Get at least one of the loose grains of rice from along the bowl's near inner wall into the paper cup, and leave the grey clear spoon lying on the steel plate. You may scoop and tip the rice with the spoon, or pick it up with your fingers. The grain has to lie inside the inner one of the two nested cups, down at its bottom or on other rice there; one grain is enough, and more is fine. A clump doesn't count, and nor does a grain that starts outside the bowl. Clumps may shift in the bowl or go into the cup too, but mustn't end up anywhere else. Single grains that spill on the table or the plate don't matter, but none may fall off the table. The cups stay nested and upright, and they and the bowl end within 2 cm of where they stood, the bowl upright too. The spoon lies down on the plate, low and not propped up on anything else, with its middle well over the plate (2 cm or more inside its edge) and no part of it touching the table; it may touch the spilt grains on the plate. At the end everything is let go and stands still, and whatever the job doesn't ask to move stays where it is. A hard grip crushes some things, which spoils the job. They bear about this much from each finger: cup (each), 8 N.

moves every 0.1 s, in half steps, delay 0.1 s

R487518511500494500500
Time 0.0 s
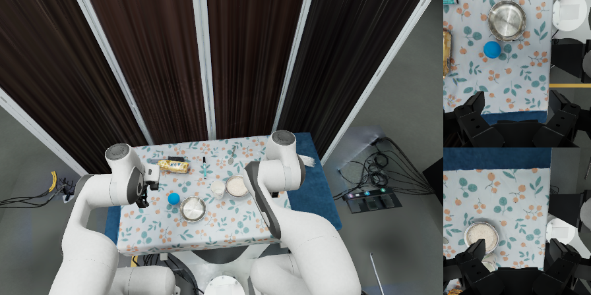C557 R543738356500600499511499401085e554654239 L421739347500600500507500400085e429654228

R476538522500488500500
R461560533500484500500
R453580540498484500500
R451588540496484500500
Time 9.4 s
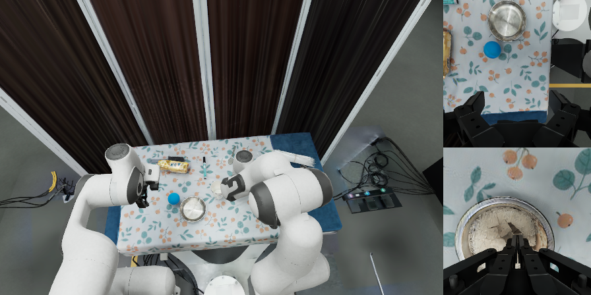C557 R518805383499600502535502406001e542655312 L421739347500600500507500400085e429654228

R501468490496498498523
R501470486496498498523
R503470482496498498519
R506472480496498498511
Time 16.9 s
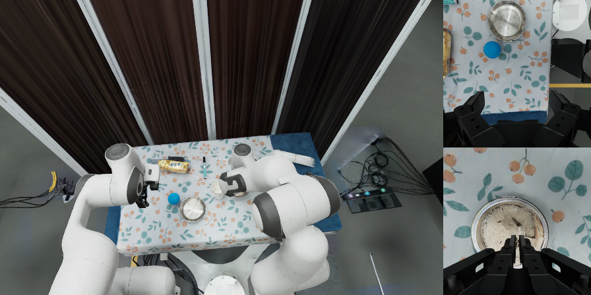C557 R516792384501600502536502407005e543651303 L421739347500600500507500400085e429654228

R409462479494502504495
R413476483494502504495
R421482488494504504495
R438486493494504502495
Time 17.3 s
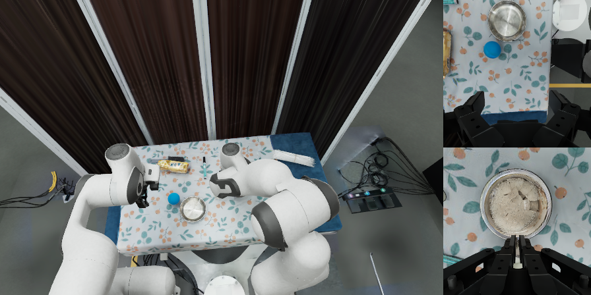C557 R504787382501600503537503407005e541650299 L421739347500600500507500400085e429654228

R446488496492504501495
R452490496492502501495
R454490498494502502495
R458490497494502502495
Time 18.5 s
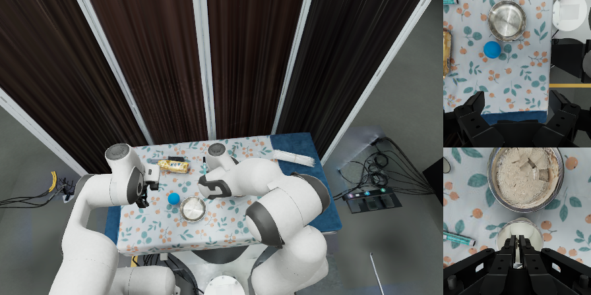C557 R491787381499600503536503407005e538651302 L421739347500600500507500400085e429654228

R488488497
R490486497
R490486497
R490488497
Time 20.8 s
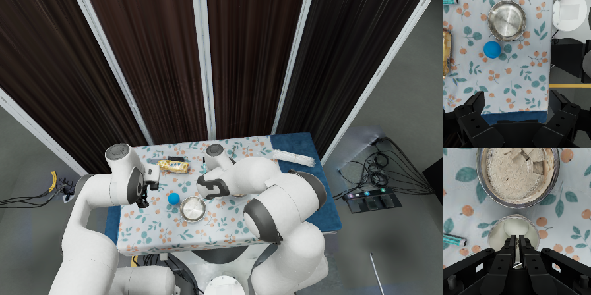C557 R489791378500600498535498406005e537652304 L421739347500600500507500400085e429654228

R497526510506500500495
R499524510506500500495
R499520510506500500495
R499516510506500500495
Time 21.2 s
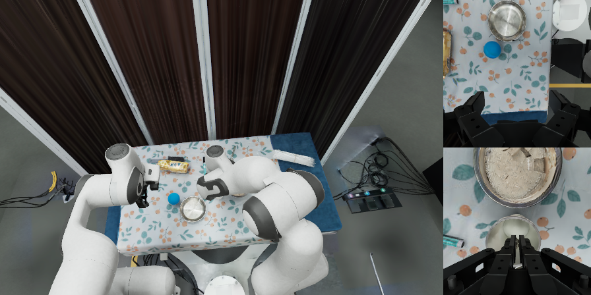C557 R489793378500600497535498406005e536653306 L421739347500600500507500400085e429654228

R499512510506500500514
R499510512506500500507
R501508512506500500506
R501508512506500500500
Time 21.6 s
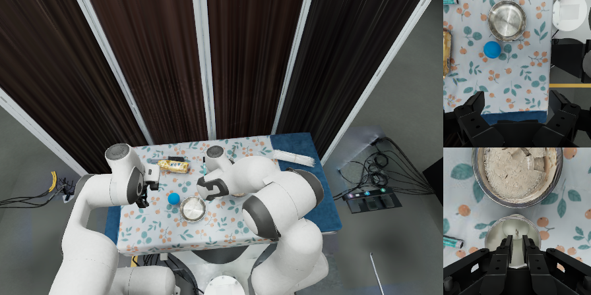C557 R489794378499600497535498406013e536653306 L421739347500600500507500400085e429654228

R501508508506500498500
R504508506
R504504502
hold
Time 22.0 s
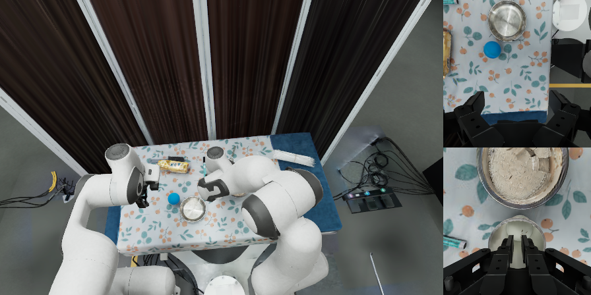C557 R489795379499600500535500406012e536654307 L421739347500600500507500400085e429654228

hold
hold
R498498498
hold
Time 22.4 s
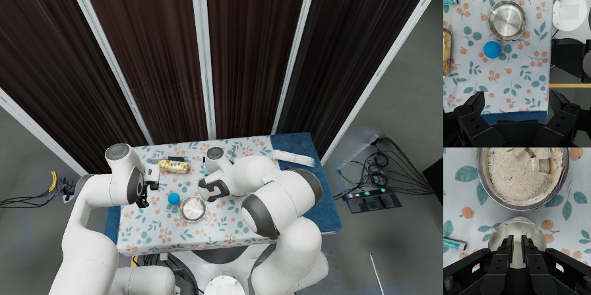C557 R489795379500600500535500406012e536654307 L421739347500600500507500400085e429654228

hold
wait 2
R500482500
R500468502
R503446510
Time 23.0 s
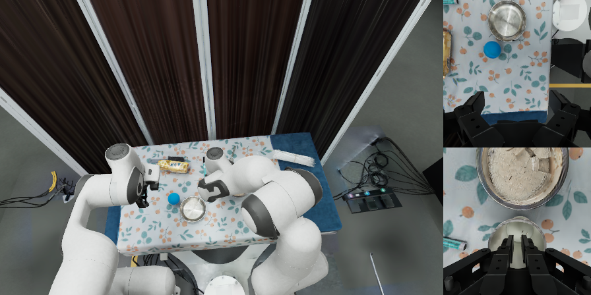C557 R489795379500600501535501406012e536653307 L421739347500600500507500400085e429654228

R507428517
R517430539496488500500
R525436560496476500500
R528452573494470500500
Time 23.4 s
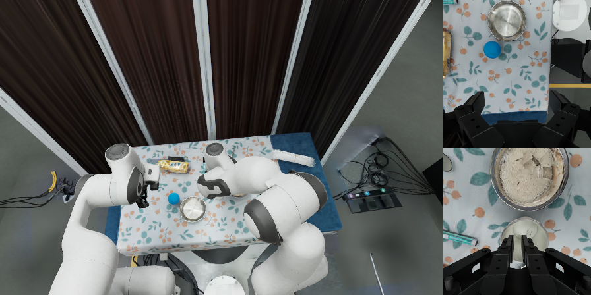C557 R490787383500600503537503407012e537652304 L421739347500600500507500400085e429654228

R530472581492466501518
R527488586490464501518
R523500588490464501514
R520508594490462501506
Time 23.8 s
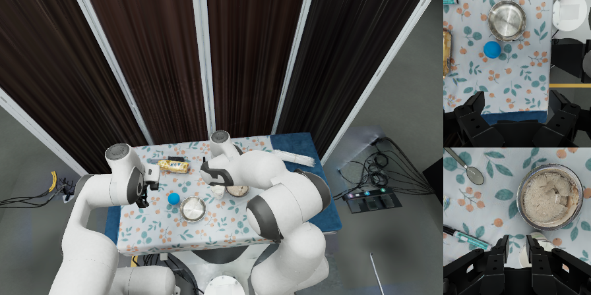C557 R495781395500600504551504414027e539652305 L421739347500600500507500400085e429654228

R518512598490462501500
R518510596490462501500
R520510600492460499500
R522508600492460499500
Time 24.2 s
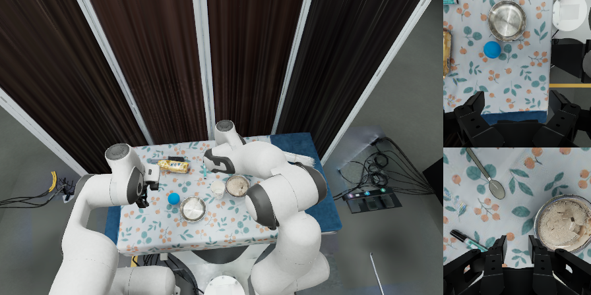C557 R499781408500600504565503424030e539656313 L421739347500600500507500400085e429654228

R522506600492460499500
R522508600492460499500
R522508602492460499500
R522508600492462499500
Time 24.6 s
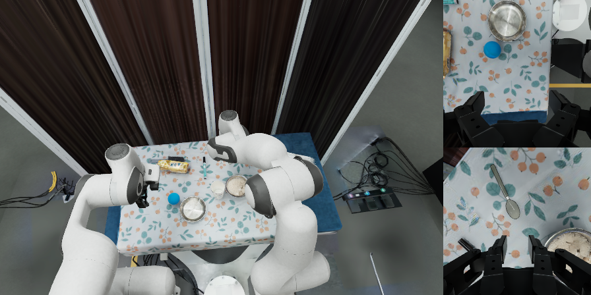C557 R504781421500600504578502438030e540661322 L421739347500600500507500400085e429654228

R518528596492460501500
R515542587492460501500
R512552577492464501500
R505546559492472501500
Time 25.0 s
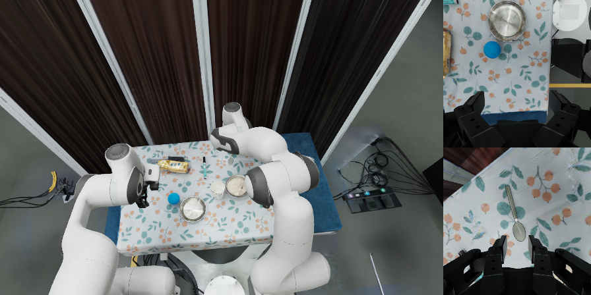C557 R508784434501600504588501453030e541668330 L421739347500600500507500400085e429654228

R499544540492472503500
R494540526492470503500
R493536515492472503500
R491530511494474504500
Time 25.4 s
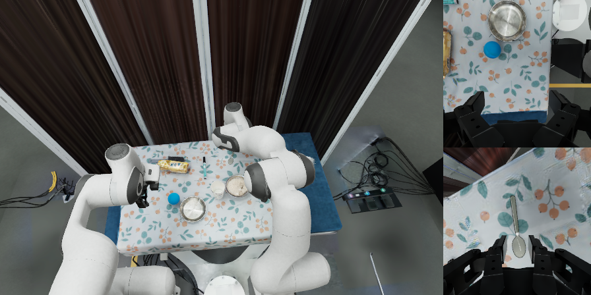C557 R510791439501600503593500464030e541674336 L421739347500600500507500400085e429654228

R491526511494478504500
R491516511496484506500
R491514513496490506500
R493514513496492506500
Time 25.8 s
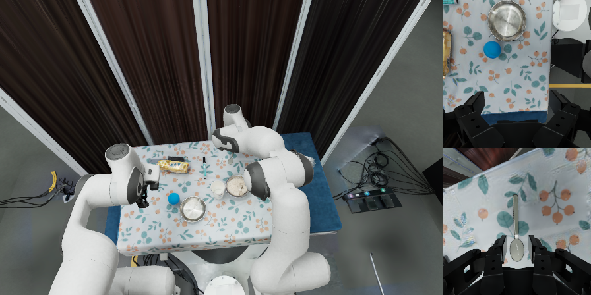C557 R509795439502600501596498472030e541676338 L421739347500600500507500400085e429654228

R493518511498494506500
R493522511498494506500
R491518511498496506500
R491512513498496506500
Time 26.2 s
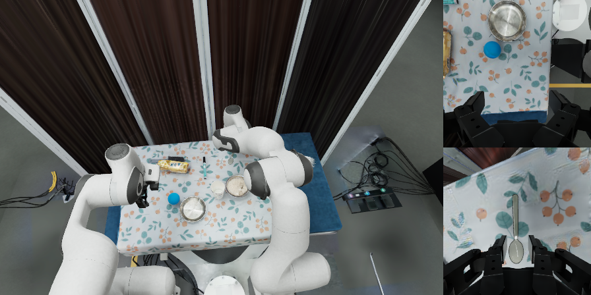C557 R510797439502600501596498473030e541677339 L421739347500600500507500400085e429654228

R491506513498496506500
R491502515500496506500
R491502513500496506500
R491502513500496506500
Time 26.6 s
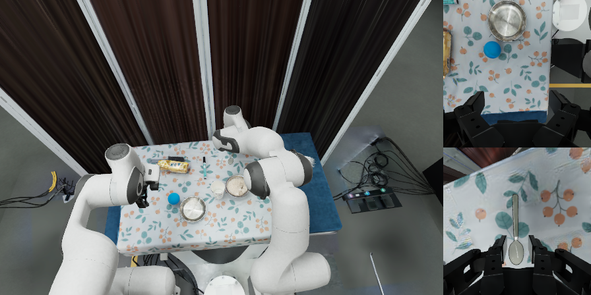C557 R509798439502600500596498473030e541678339 L421739347500600500507500400085e429654228

R493504511498496504500
R495504508
R498504504
hold
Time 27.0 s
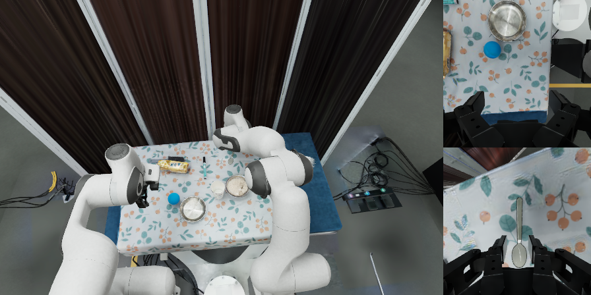C557 R509798441500600501597500475030e542679340 L421739347500600500507500400085e429654228

R498498496
R500496494
R500494494
R502496494
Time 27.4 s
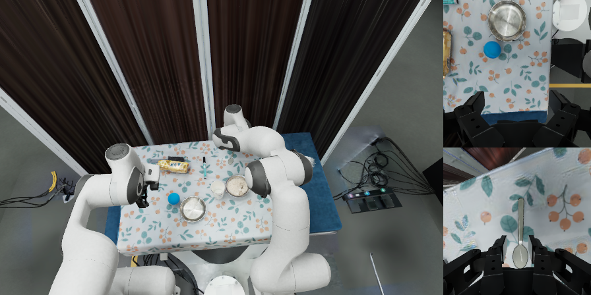C557 R508799441500600500597500475030e542680341 L421739347500600500507500400085e429654228

R502498496
R502498496
R502498496
R502498496
R502498496
R502498496
R502498496
R502498496
R500498496
R500498496
R502498496
R503514492
R503530488
R503544486
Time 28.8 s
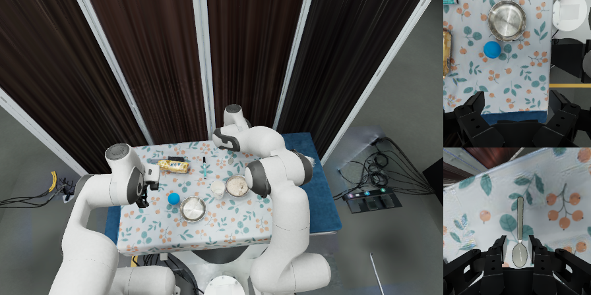C557 R508799440500600499597500475030e542680341 L421739347500600500507500400085e429654228

R503548492
R502548500
R499546508506502502500
R497542512506502502500
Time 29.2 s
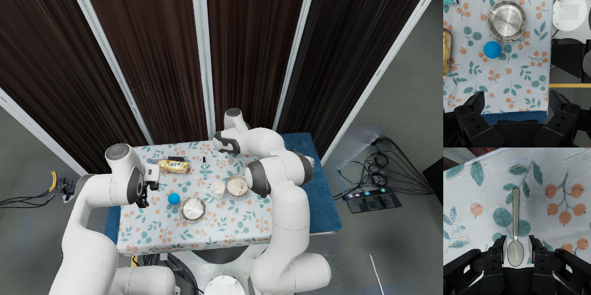C557 R509804437501600497597499476030e542681341 L421739347500600500507500400085e429654228

R497538514506504502500
R497532516506502502500
R497530516506502500500
R495530516506502500500
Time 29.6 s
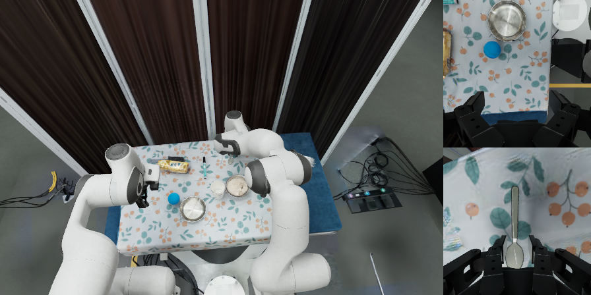C557 R510807436500600497597499476030e542682342 L421739347500600500507500400085e429654228

R495528518506502500500
R495528518508504503500
R495524518508504503500
R495522518506504500500
